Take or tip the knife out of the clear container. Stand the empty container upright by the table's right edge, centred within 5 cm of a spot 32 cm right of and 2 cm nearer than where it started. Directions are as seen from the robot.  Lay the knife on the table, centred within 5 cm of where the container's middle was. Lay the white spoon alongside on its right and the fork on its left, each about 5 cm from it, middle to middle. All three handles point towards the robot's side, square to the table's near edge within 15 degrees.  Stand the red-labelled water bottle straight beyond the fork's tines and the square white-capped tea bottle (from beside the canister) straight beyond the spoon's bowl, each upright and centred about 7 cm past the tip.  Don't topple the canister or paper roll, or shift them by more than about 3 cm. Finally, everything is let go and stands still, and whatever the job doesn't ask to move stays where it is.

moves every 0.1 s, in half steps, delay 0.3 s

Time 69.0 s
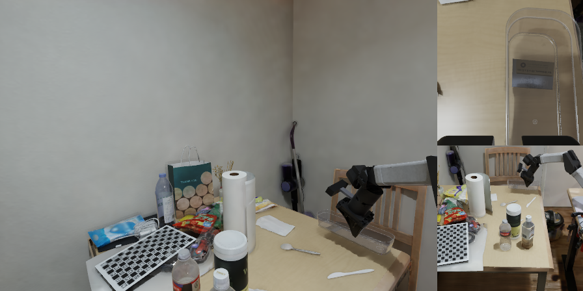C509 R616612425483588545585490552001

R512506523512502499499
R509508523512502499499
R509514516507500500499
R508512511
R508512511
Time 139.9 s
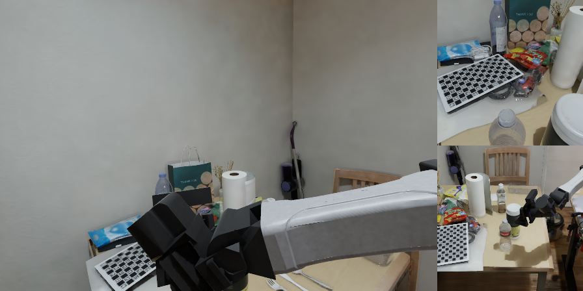C509 R481574348476532592597499526057

R473520565501496504500
R473518555502494506500
R474508532500492507500
R472506523502492509500
R473502520502492509500
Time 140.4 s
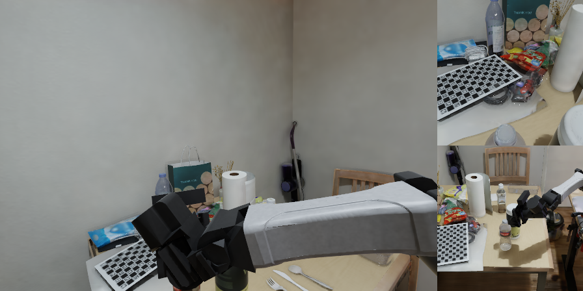C509 R479578358479533592597496524057

R474502522502492509500
R480500520502494509500
R484502519500494507500
R484502519500494507500
R484508519499494506500
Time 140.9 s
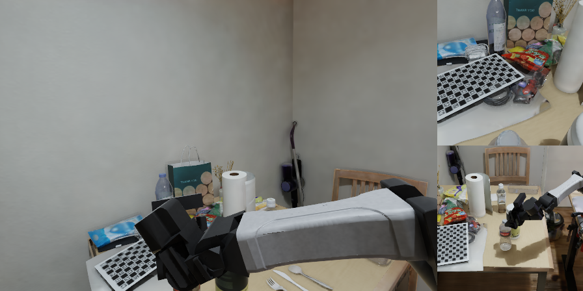C509 R478582361478533592597496525057

R485512521501496504500
R487512520
R488504517501496504500
R487496512502494506500
R486492511500494507500
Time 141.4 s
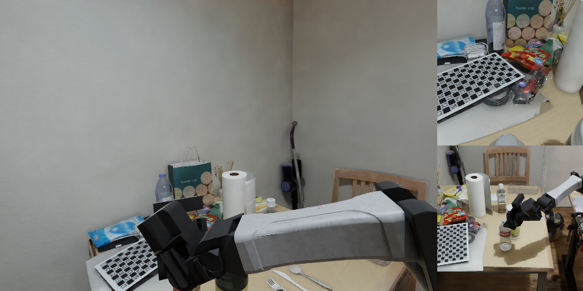C509 R477584363478533592597496524057

R486492511500494507500
R487494510500494507500
R487494510502496506500
R490494510501496504500
R494498505
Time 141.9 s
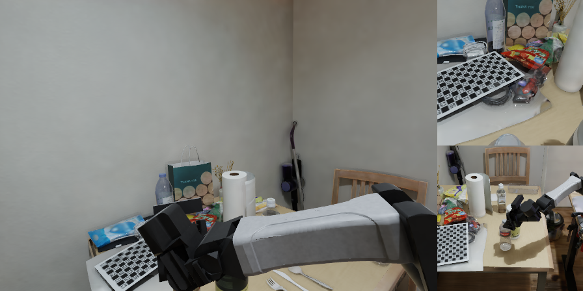C509 R477585364478533592597496525057

R496500501
hold
hold
hold
hold
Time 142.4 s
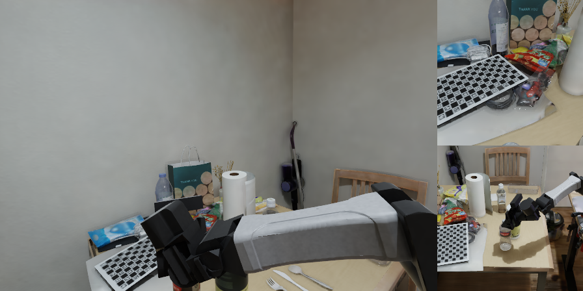C509 R476584365475532591596499526057

R500502497500500500460
R502502499500500500460
R502502499500500500460
R502502499500500500474
R502502499500500500475
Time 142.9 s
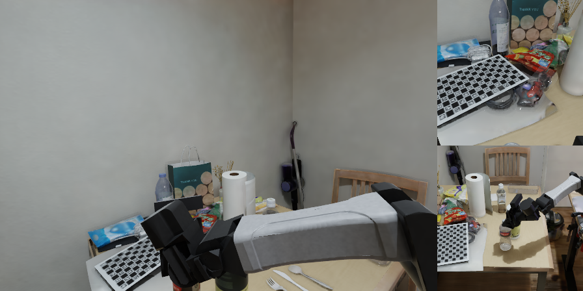C509 R476584365475532591596499527034

R502502499500500500475
R506484495497498492490
R511464492496496485490
R492428503497484490490
R472402516501474494490
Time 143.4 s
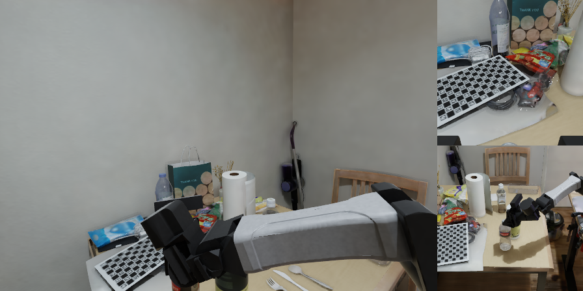C509 R476584365475532591596499527026

R467426542502466499490
R473464567502462496490
R481506579502464489490
R498514584501472492490
R511504579499480496490
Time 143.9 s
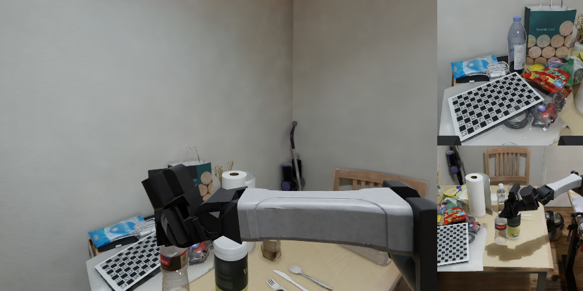C509 R470567368463529588592502538026

R521486572500484500490
R511476549501488504490
R520470547502492506490
R530466550503494508490
R541464559503496508490
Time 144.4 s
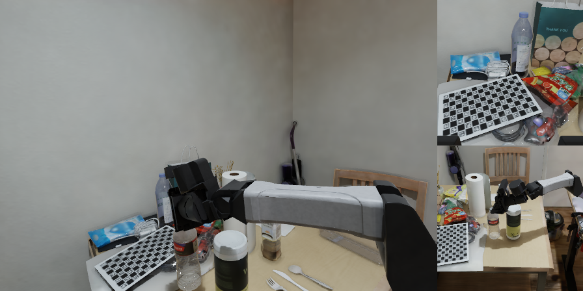C509 R474571386455533583588498548026

R536466545504498505490
R552456544504498505490
R560444540506496508490
R567438537506494508490
R577422540508494511490
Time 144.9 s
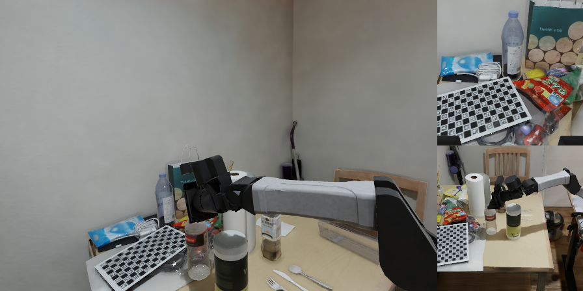C509 R480573397454534582587499549026

R582410544511494514490
R583408538512492513490
R579412533512492513490
R576422528512490513490
R576432526511490512490
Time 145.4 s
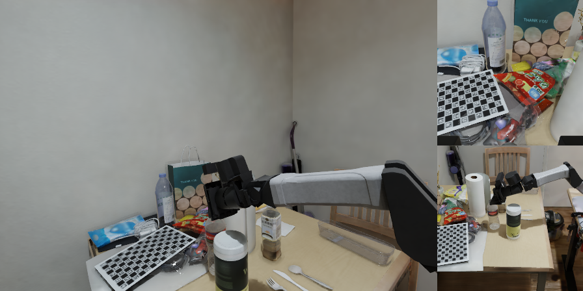C509 R495577406454537581587499550026

R552436514512492509490
R551442512512494509490
R547448510512496509490
R550454507510496507490
R540450507512498509490
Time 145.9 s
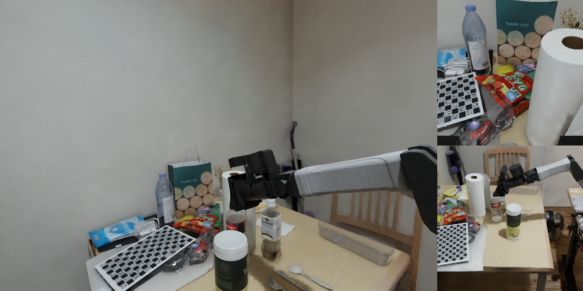C509 R510575414452536580586500551026

R535454507510500507490
R524456499509500506490
R515456494508500507490
R511456492506500505490
R512454493508500507490
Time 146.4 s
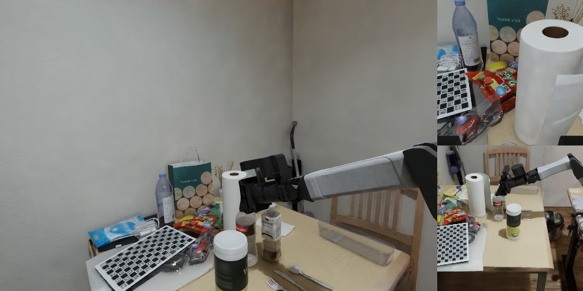C509 R518579416452536580586500552026

R514456495508500507490
R515460494506502505490
R516460495506502505490
R515454496506502505490
R514448499508502507490
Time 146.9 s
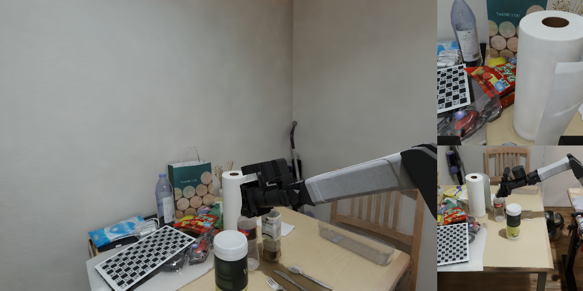C509 R519582415452537579585500552026

R513444500508502507490
R512444499508502507490
R512444499508502507490
R510444497508502507490
R510448497506502505490
R507462500505502504490
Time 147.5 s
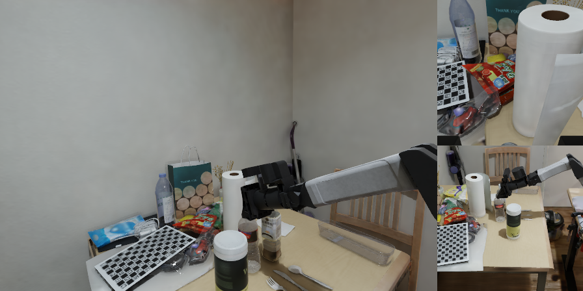C509 R519583415452537579586500552026

R504484499
R500506500
R500518500
R500518500
R500518500
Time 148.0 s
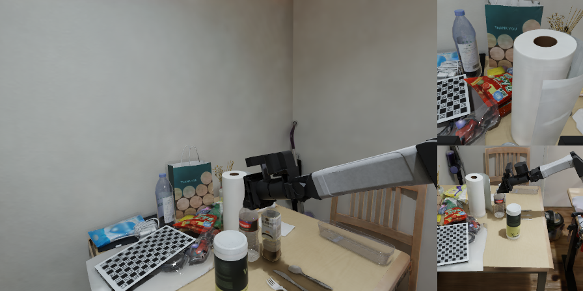C509 R520574415451532581586501551026

R500516500
R500516500
R500516500
R500516500
R500516500
R500516500
R498526501500500500490
R497534502
R497534502
R496532505
R495524506
R495518506505500504490
R495516506
R496518505502500503490
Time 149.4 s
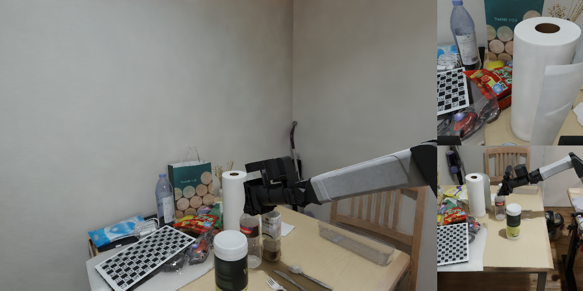C509 R521579414452534581586500551026

R495518504
R497518502
R497514502
R496510505
R495504506
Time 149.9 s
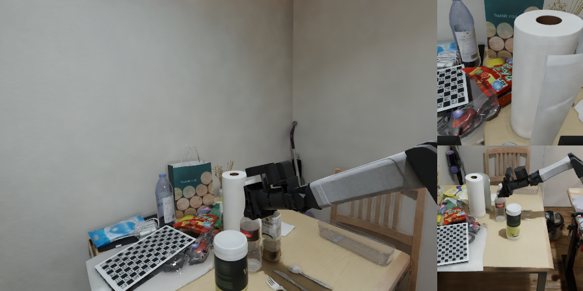C509 R521582414452535580586500551026

R495502506
R495502506
R495502506
R495502504
hold
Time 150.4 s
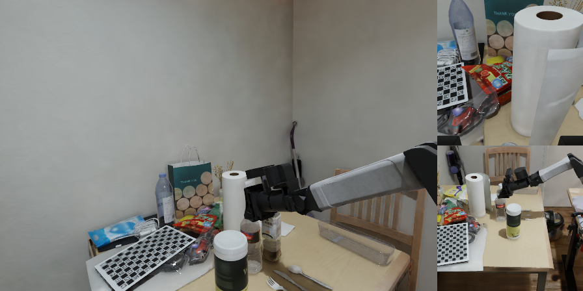C509 R521584414452535580586500551026

hold
hold
hold
hold
hold
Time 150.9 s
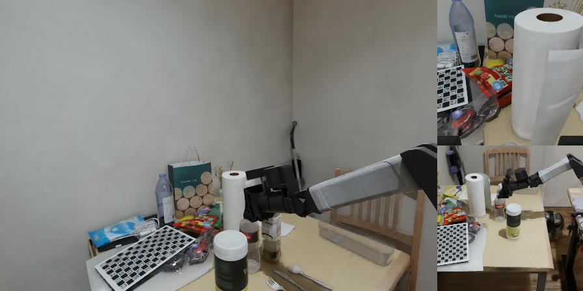C509 R520584415451533581586501551026

hold
R502502499499500498531
R502502499499500498531
R502502499499500498529
R502502499499500498508
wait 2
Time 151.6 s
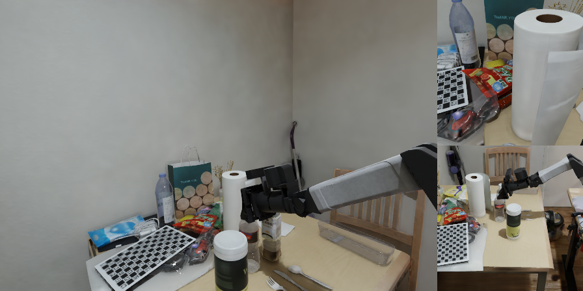C509 R520584415451533581586501551053

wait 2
R511488484
R521474467496500495500
R534452448
R541412435
R545372429505500504500
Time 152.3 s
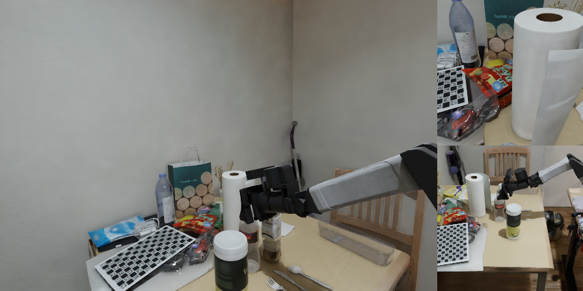C509 R521585414452534581586501551056

R543354431510502507500
R545374427509502506500
R545408419
R538442424500500500500
R533458433
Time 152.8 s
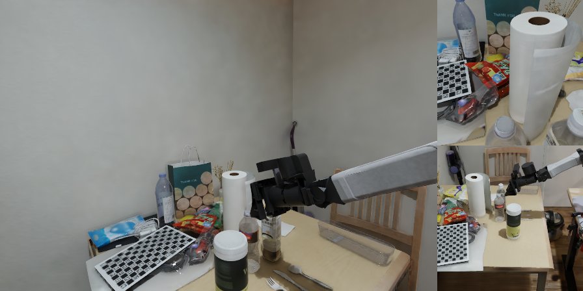C509 R529574404452535580586501551056

R522470456
R516474471
R509478478
R509480481
R507478482
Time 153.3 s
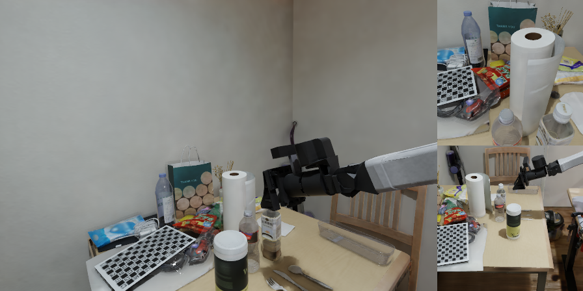C509 R534565394451533581586501552056

R507476482
R506476485
R504482489
R504492495
R502504499
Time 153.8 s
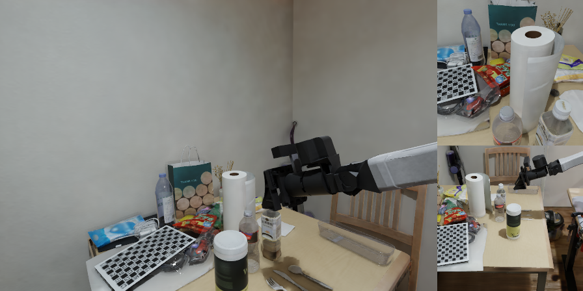C509 R535564393452534580586501551056

R500510500
R498508501
R498506501
R498504501
R498504501
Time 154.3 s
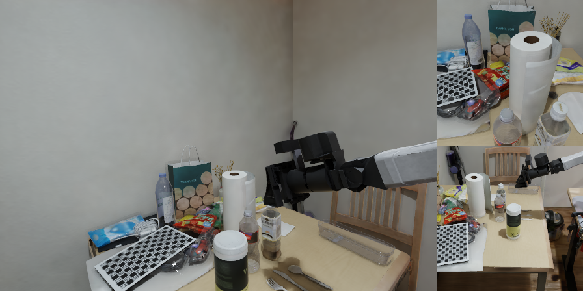C509 R535562392452533581586501551056

R498504501
R498504501
R498504501
R498504501
R498504501
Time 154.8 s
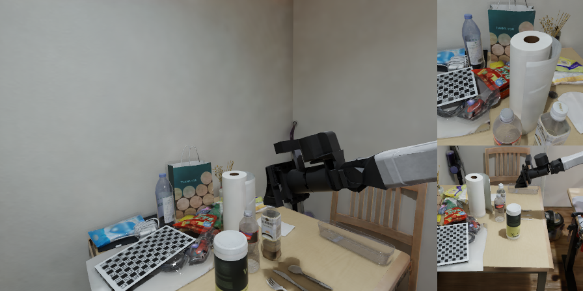C509 R535562392452533581586501551056

R498504501
R498504501
R498504501
R498504501
R498504501
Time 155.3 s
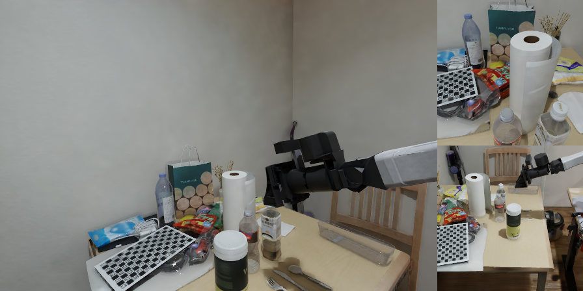C509 R535562392452533581586501551056

R498504501
hold
R498504501
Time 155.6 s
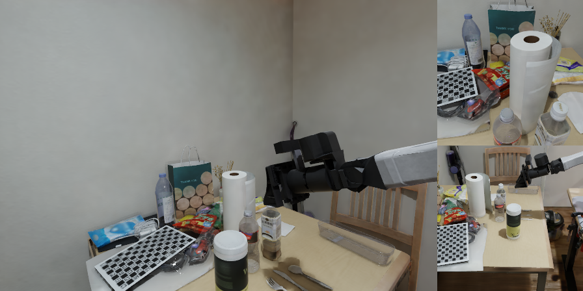C509 R535562392452533581586501551056

R498504501
done
